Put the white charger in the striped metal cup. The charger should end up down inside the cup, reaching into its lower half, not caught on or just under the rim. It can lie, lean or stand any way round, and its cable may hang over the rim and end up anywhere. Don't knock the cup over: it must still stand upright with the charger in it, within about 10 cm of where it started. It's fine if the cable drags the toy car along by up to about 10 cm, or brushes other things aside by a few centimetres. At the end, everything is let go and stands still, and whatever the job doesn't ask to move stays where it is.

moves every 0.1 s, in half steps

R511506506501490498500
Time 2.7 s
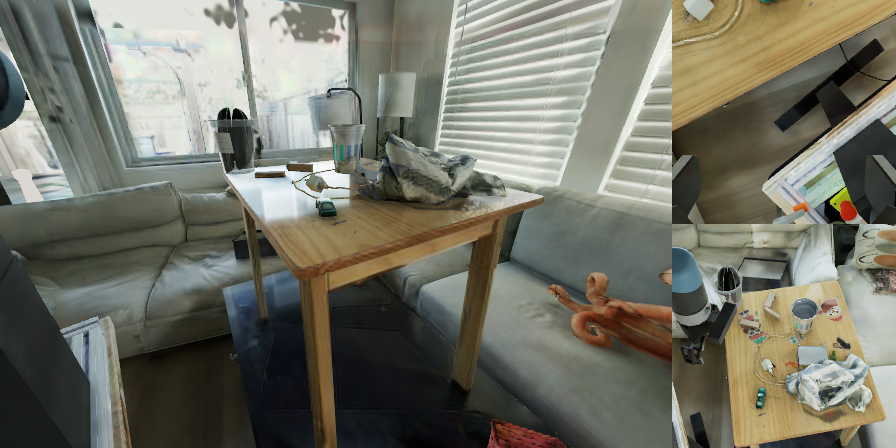C523 R467461345495600500503500400085

R524512510499480496500
R552530523501454490491
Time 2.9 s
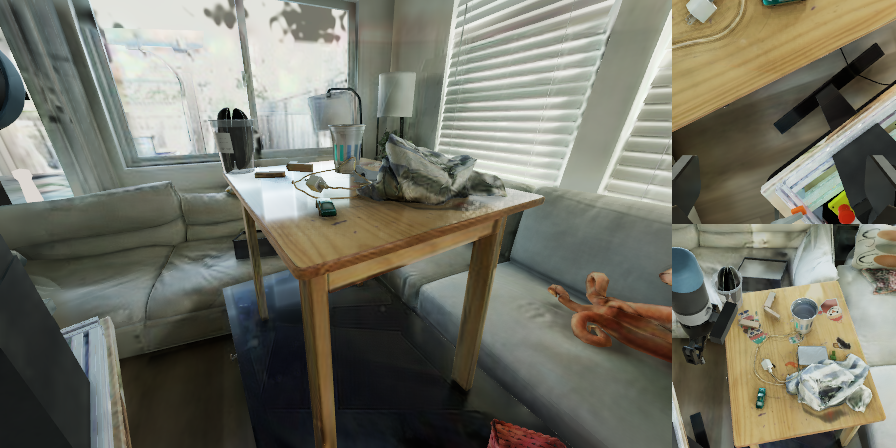C523 R468462346496600500506501400085

R574546532503432484491
R595566543507406479482
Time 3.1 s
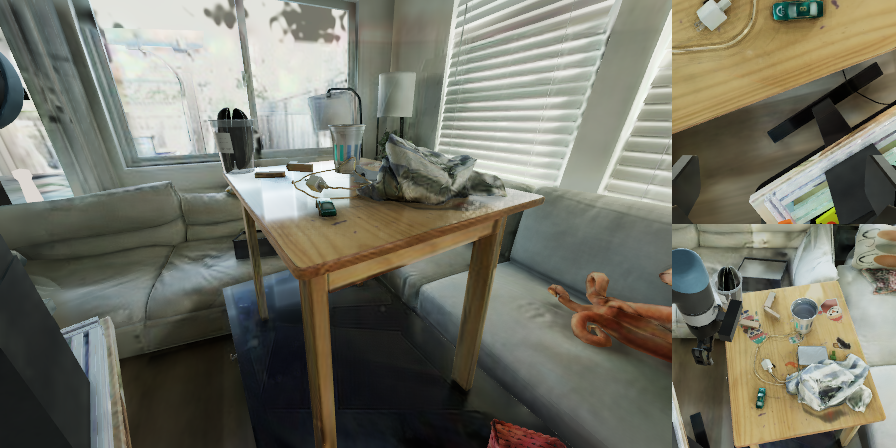C523 R472464348499600501519501402083

R608580551510388476482
R611592554513376473477
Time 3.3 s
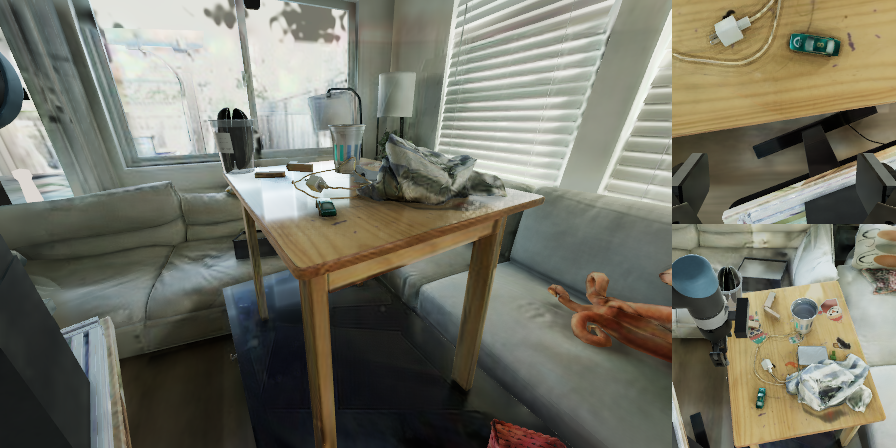C523 R479468351504600503540501409074

R609598554517370474481
R601604551521366475476
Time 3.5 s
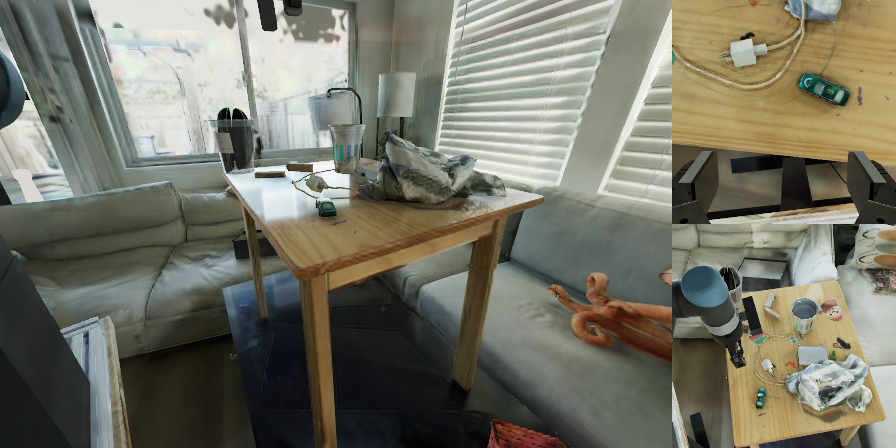C523 R486473354508599508564501423064

R594606549524366478480
R582610545528364484478
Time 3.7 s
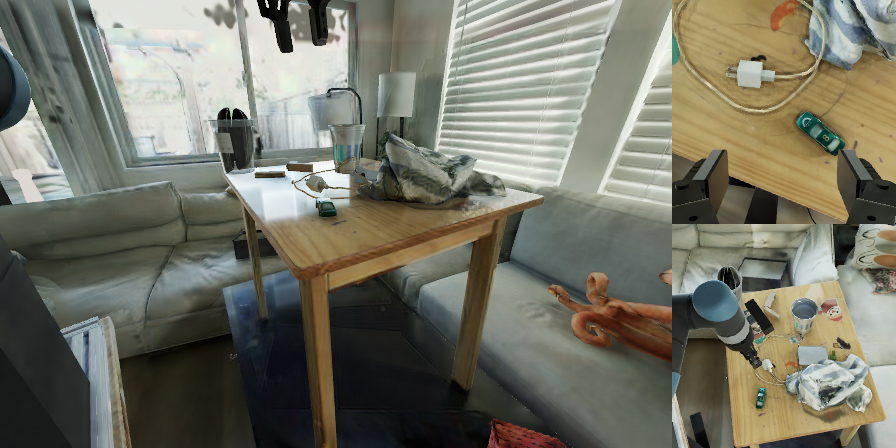C523 R492479357509598516583501444054

R573612542530364486482
R559616538532364491483
